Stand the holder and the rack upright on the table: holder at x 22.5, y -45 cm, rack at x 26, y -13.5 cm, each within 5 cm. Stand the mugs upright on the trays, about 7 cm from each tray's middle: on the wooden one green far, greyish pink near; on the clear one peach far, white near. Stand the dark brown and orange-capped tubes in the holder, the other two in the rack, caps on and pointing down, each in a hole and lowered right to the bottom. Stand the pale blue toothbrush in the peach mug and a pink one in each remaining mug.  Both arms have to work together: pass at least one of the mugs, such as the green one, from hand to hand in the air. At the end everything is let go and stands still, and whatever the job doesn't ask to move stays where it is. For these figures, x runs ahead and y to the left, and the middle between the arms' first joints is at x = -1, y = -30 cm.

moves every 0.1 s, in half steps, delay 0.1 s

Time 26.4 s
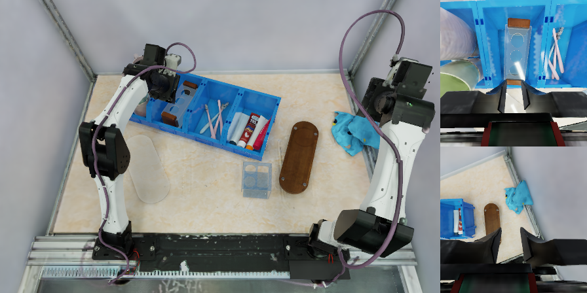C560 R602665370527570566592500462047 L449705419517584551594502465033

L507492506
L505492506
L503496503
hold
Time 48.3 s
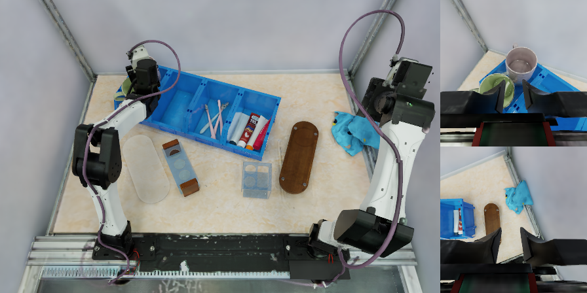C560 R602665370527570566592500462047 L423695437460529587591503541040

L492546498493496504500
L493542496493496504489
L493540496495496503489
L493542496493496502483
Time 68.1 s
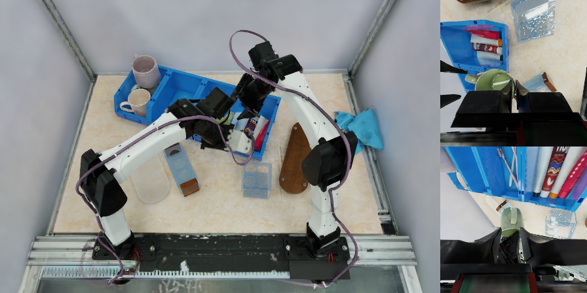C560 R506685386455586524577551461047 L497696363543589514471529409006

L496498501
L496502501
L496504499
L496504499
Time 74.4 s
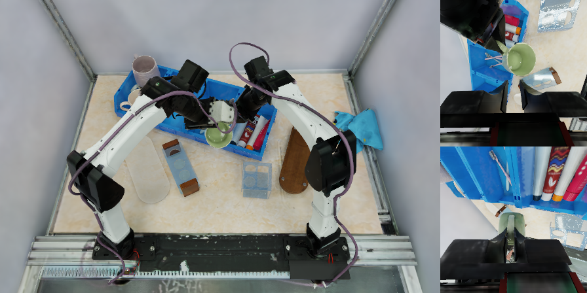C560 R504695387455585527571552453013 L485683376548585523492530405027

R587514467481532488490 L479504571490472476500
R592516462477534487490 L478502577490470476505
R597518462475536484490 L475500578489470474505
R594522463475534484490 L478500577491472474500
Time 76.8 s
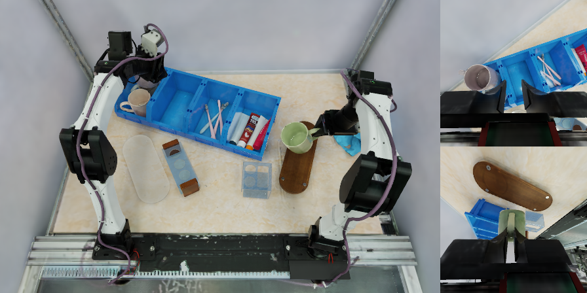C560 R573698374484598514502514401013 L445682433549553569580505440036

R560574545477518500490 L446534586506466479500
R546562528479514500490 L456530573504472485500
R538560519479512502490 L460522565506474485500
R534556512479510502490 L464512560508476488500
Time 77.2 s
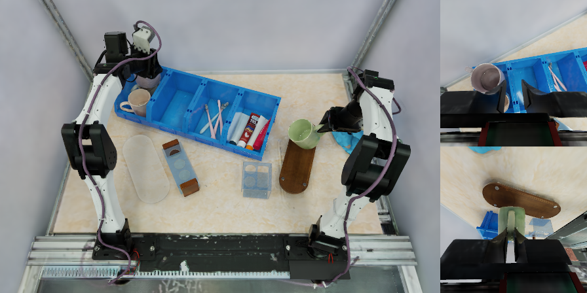C560 R581706382484598512492511401013 L439686441543549576587498451036

R531554509477508501490 L466506559510478488500
R529552508479508502490 L465508556509480490500
R524548503479506502490 L466508553509482492500
R520546495479504502490 L469506547508484494500
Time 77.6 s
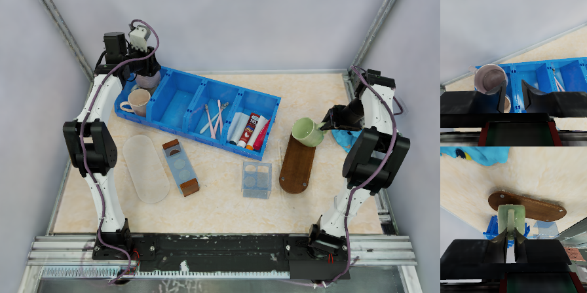C560 R584709386484598512488510401013 L436688445540546579590495458036

R519548493477504501490 L473504544508484494500
R519552491476504503490 L473502542508486494500
R520556489474504503490 L473504542508486494500
R520558487474504503490 L471506543507486496500
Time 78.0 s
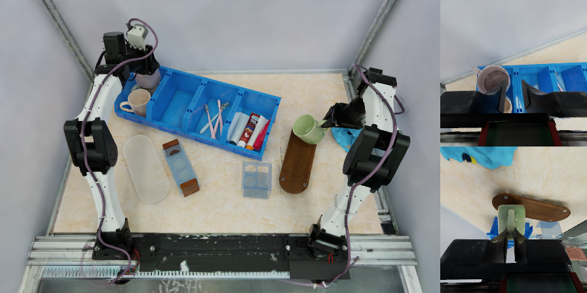C560 R586710389483598513485510402013 L435688448538544581592493461036

R517556484473504500490 L474506538506488495500
R514556479473502498490 L477506535505490497500
R513554477473500498490 L481506530505490497500
R512554474473500498490 L481506528504492499500
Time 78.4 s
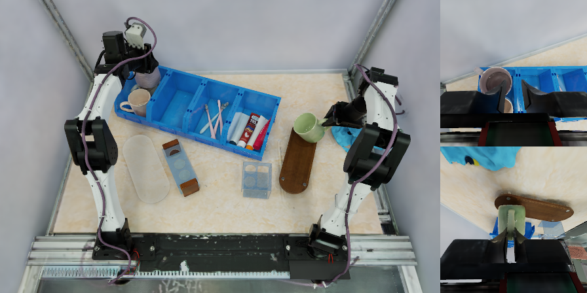C560 R587710390481597513483510402013 L433688449536543583593493463036

R512554474473500498490 L482510526504492499500
R512554474473500498490 L482508526504492499500
R512554474474500497490 L483510522504494499500
R507550475476498497490 L487506515
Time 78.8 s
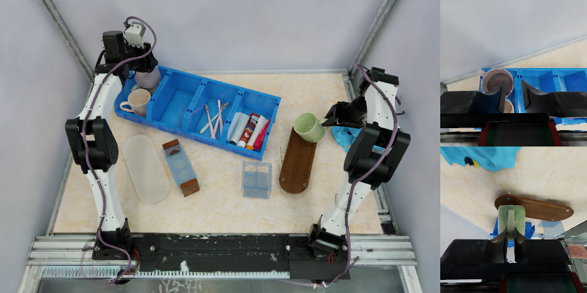C560 R587710391481597512483509402013 L432688451535542584593493465036

R503546474478498498490 L493498508
R503544476478498498490 L501492502
R500540477482496499490 L504492501
R500532477484496499490 L504496499
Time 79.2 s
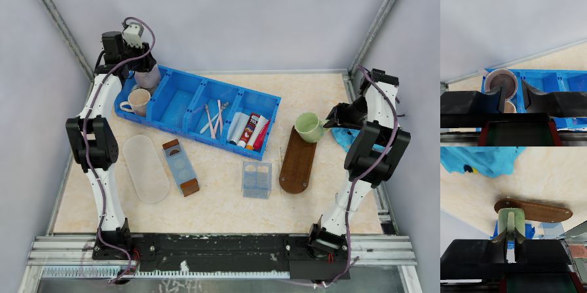C560 R589713390482598510482506402013 L430689453533541585594493467036

R498522479486496498490 L505500497
R495516480488496499490 L505500497
R495512480490496499490 L503500497
R493510481491496502490 L503500497
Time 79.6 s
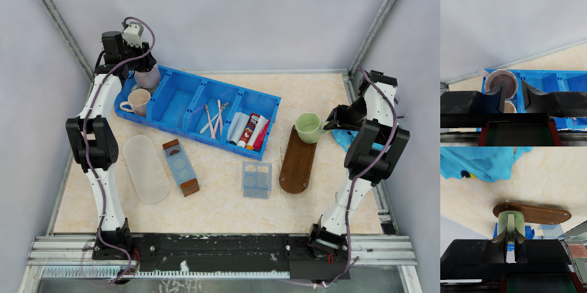C560 R590716390483598507482504402013 L430689453533541585594493467036

R492506483491498502490 L505500497
R492504485493498502490 L503500497
R493502490
R493498494 L503500497
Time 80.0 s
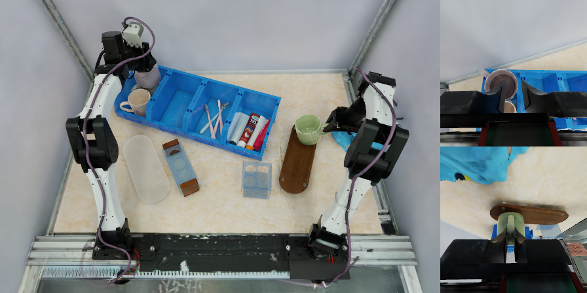C560 R589717388483598503482500402013 L430689453533541585594493467036

R498496499
R501494504
R500494506
R500494506
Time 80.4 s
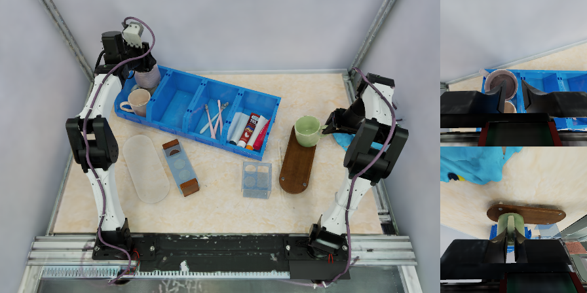C560 R589718387482598501483498402013 L430689453533541585594493467036

R500494506
R500494506
R500490508509500513490 L510514509503498503500
R500488513513500527490 L519528520509496505500
R500492513513500527490 L519544526510492507500
R498496514513502527490 L519556528510492507500
R496494513511502520490 L514548525508494507500
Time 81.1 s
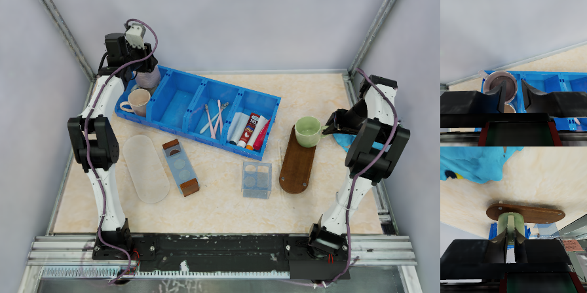C560 R589718387476597502484498401013 L432691454531539587595495468036

R492496514511502514490 L502548521507494504500
R493500517509502511490 L495550517503494503500
R495502517510502509490 L494550513
R499506518508504507490 L495550511
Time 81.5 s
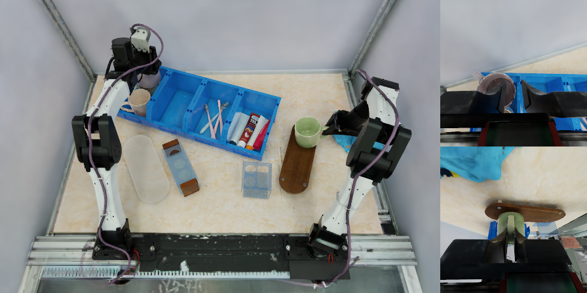C560 R588718386472596503485498401013 L434694456530536588595498469036

R499510516508504507490 L497550510
R501510517507504506490 L498546508
R503514518507504504490 L498542508
R506516516508504502490 L498538508
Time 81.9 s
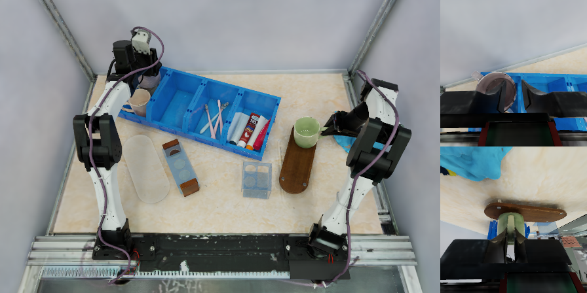C560 R588719386471596503485499401013 L434696457530535589595498469036

R506516516508504502490 L498536506497498503493
R506514516506504502490 L498536506497498503493
R508508517506504502490 L498538506497498503487
R508506517506504502490 L499536504495498503491
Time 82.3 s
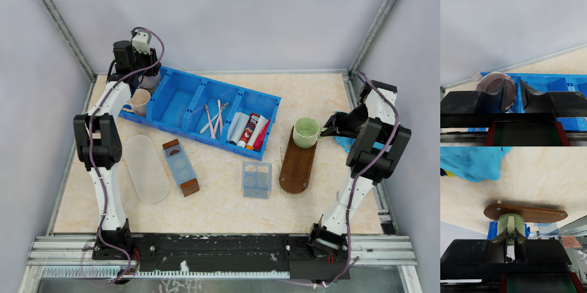C560 R587721386470595504485499401013 L434697457529535589595498469029

R508506517506504502490 L499526502498498501487
R508506517506504502490 L501522498496500501492
R508506517506504500490 L504520495494502500488
R506504514506504500490 L500522494494502500492
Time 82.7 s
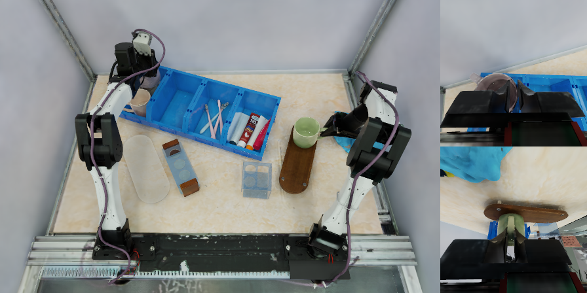C560 R587721387469595504485499401013 L433698458528534590596499470016

R505500512 L500522494494500500489
R504498507 L500520494494500500489
R503498505 L500520494494500500484
L500520494494500500484
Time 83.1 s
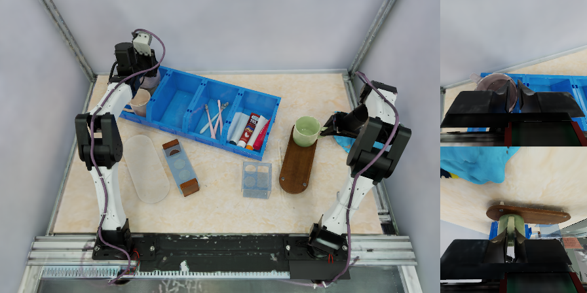C560 R588722388469595506485501401013 L433698458528533590596499470016

L500520494494500500484
R501496498 L500520494494500500490
R501496498 L500520494494500500490
R501496498 L500522494494500500490
R501496498 L500520494494500500490
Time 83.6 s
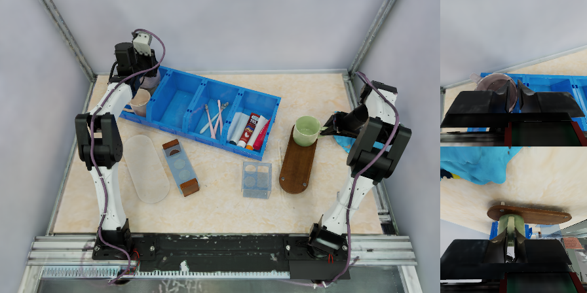C560 R588722388469595507484502401013 L433698458528533590596499470016

L500520494494500500490
L500522494494500500490
L500522494494500500490
L500522494494500500490
L500522494492500500490
L500522494492500500490
L500520494494500500490
L500522494492500500490
L500520494494500500490
R500502500 L500522494492500500490
R500508500 L500520494492500500490
R500508500 L500520494492500500490
R500506500 L500520494492500500490
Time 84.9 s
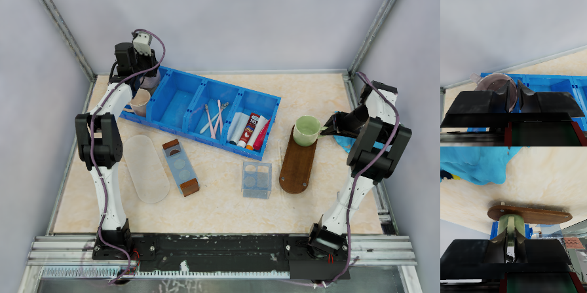C560 R588722388469595507483502401013 L433698458528533590596500470016

R498506499 L500520494494500500490
R498506499 L500522494492500500490
R498506499 L500522494492500500490
R498504499 L500520494492500500490
R498504499 L500520494494500500490
L500520494494500500490
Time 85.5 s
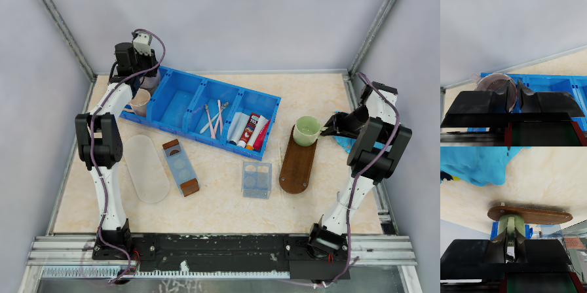C560 R588722388469595507483502401013 L433698458528533590596500470016

L500520494492500500490
R499502498498498499528 L501512496496500501490
R501502498498498499528 L502500501500500500490
R501500498498498499525 L502500501500500500520
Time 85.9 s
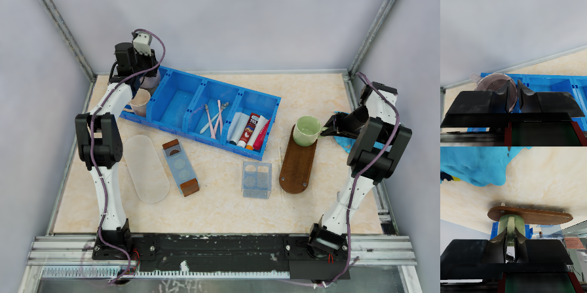C560 R588723389469595507483502402026 L433698458528533590596500470016

L502502501500502500520
L502502501500502500518
L502496499
L502496499
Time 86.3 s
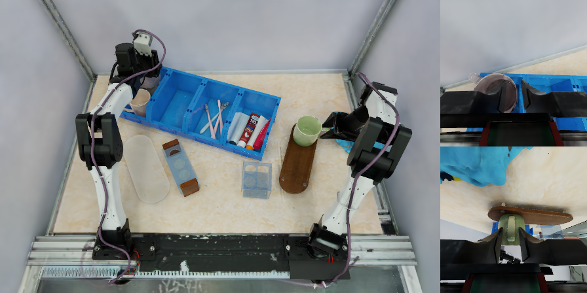C560 R588723389469595508483502402039 L433699458528533590596500470035

L502496499
L502496499
R509476498 L501498498489492501500
R515454498 L499500498479484502500
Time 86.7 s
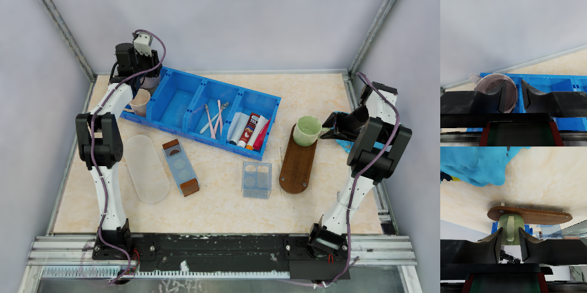C560 R588722388469595507483502401039 L433699458528534590596500470035

R524430497 L495504494470478504500
R526422489 L495504494465474504500
R522428475495492494500 L492506491474478503500
R513442464495484490500 L490506493483482501500
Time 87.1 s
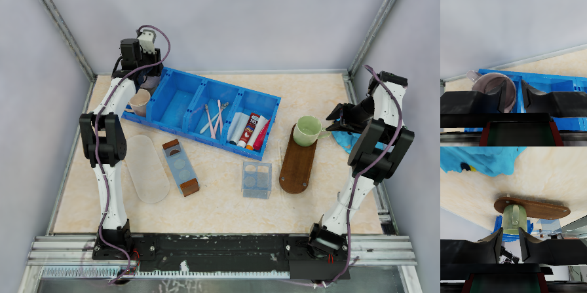C560 R591710390471595511484506402039 L434701459521545587597500477035

R496458457493474481500 L488500492490486499500
R488458455497466474500 L492496493495490496500
R488450457502460465500 L495494494495492496494
R487438461509456461500 L495494494495492496494
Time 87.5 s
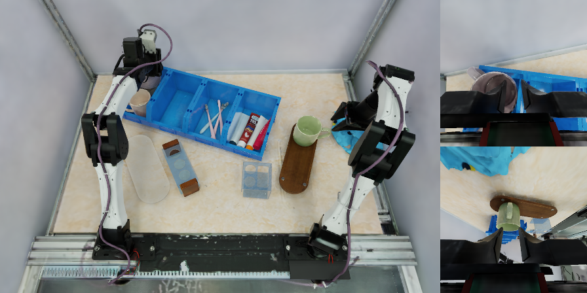C560 R592706386477597504493503400039 L434702458517549586598500480034

R490432462512456460500 L497494495495494496490
R497438462512456460500 L499492496497494495493
R501446463510458459505 L499492498497496495489
R502450465510458459505 L500490500501498498493
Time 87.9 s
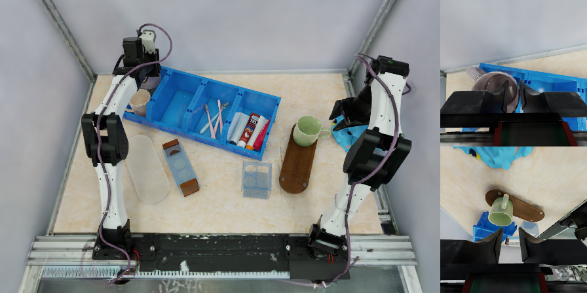C560 R589697381493600506515507401040 L433703458515550585599500483023

R506454466510458459505 L501490502502498499490
R510456465510458459500 L499490504502500501493
R517458470512458460500 L499490504504500501490
R521458473514458460500 L496490505504500501493
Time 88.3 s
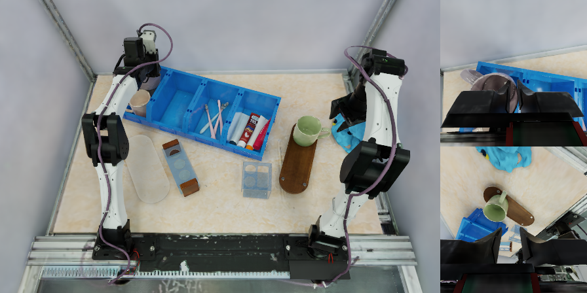C560 R588690377508599511536508407045 L434703457515552584599498483015

R524456482518458461500 L496490505504500501491
R528456489522458461500 L496490505504500501491
R532454497526458462500 L496490505
R535454502528456462500 L499490504
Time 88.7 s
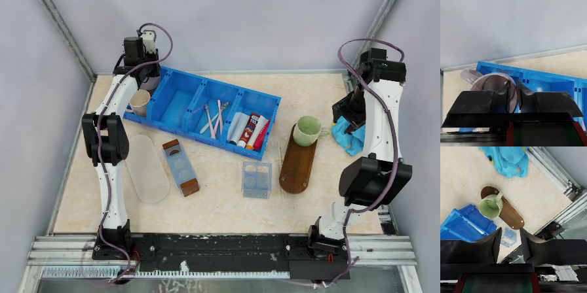C560 R589683371520596520554506416045 L434703457515552584599498483015

R540452507532456463500 L499490504
R542450512533456466500 L499490504
R546450515535456466500 L499490504
R549448518535456466500 L501492504
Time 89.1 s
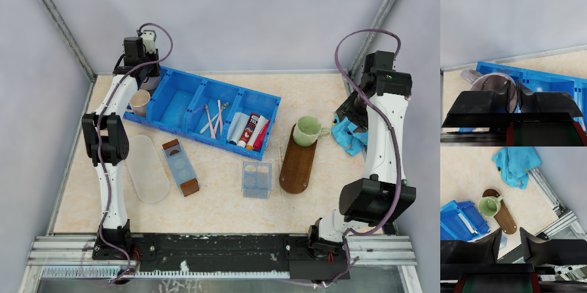C560 R592677369526590535571506430045 L434703457515552584599498483015

R537462521528468475500 L501492504
R530462525528468477500 L499492504
R526466526527468479500 L499492504
R526468524526470481500 L499492504
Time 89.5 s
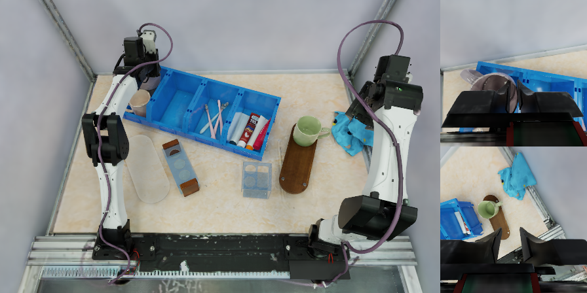C560 R597672368530583548582504442045 L434703457515552584599498483015

R520470523525476485500 L501492504
R517468526525478486500 L499492504
R515472525522480488500 L499492504
R518474524522480488500 L499492504
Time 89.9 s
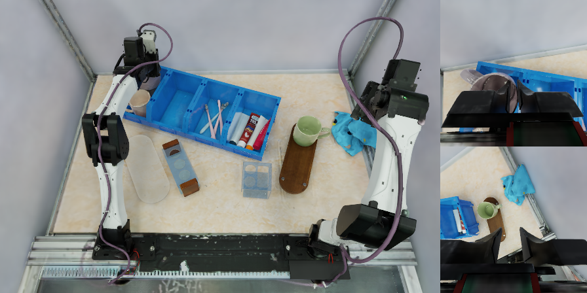C560 R599669368529578556587503451045 L434703457515552584599498483015

R519472522523480486500 L501492502
R517470522525480486500 L501492502
R514470523523482486500 L499492502
R512474524520486489500 L499494504
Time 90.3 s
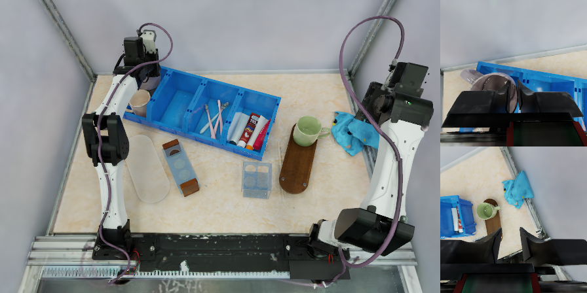C560 R601668367528575561590501457045 L434703457515552584599498483015

R509480526517490492500 L499494504
R508484523514494494500 L501494502
R508486521514496496500 L499494502
R508486521514498496500 L499494502
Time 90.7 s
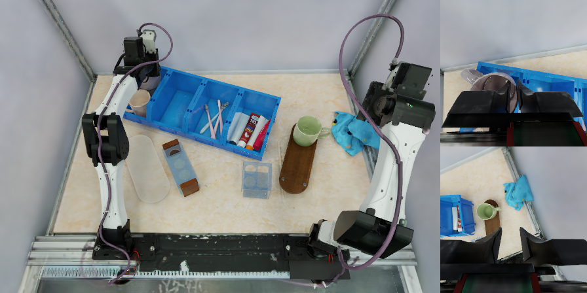C560 R602666367527573563592501461045 L434703457515552584599498483014

R508486521514498496500 L499496502
R508486521514498496500 L501496502
R508486517512498495500 L501496502
R505488512509498496500
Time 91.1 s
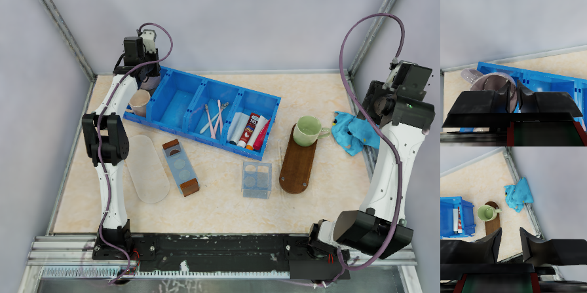C560 R602666369526571565592501462045 L434702457515551584599498483014

R502490507505500497500
R501496502
hold
hold
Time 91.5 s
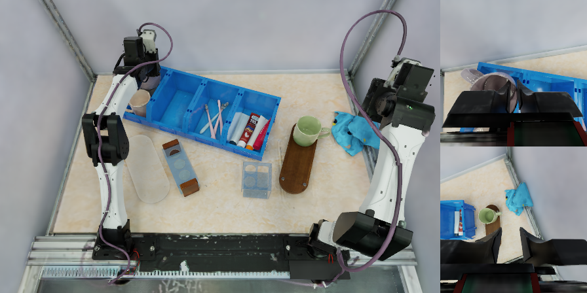C560 R603665370527568568593501462045 L434702457515551585599498483014

hold
L499478498
L500458494
L497438489
L499420483
L491422460
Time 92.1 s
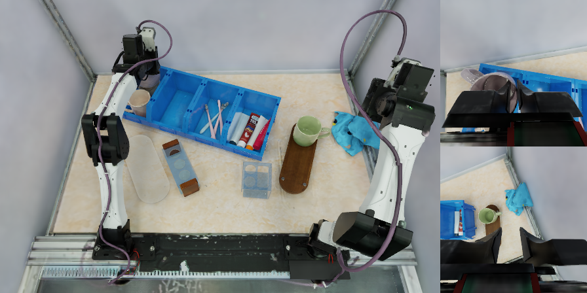C560 R603665370527568568593501462045 L434699458515551585599498483014

L483428437
L476434412
L470416395
L472404419
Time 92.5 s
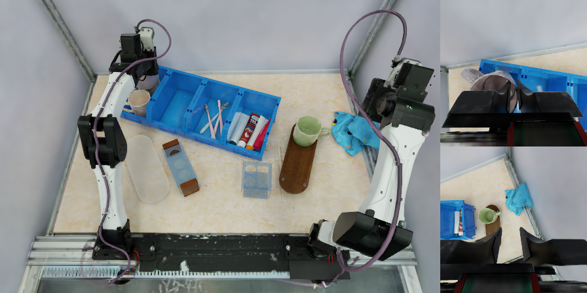C560 R603665370527568568593501462045 L433697452515555582599498483014

L468392424511502499490
L467400421509502498490
L470424416
L496438407502508499490
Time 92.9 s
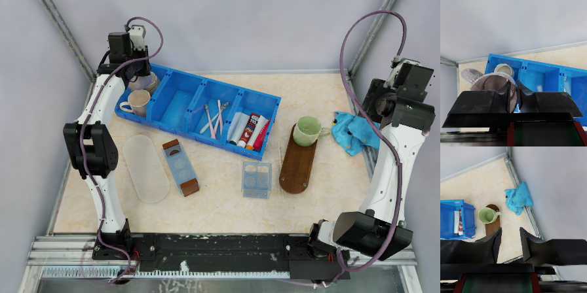C560 R603665370527568568593501462045 L429687442514553584599499484014

L520446402500514500490
L535454410500518500490
L555460420500522500490
L574468424501526498490
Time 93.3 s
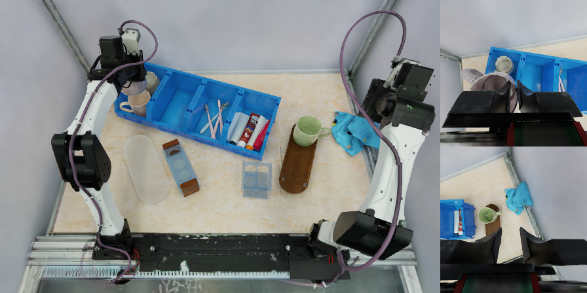C560 R603665370527569568593501462045 L428682432516553583598499482014

L591480418498530499490
L578484427496526499490
L575480430498526499490
L569478428498526499490
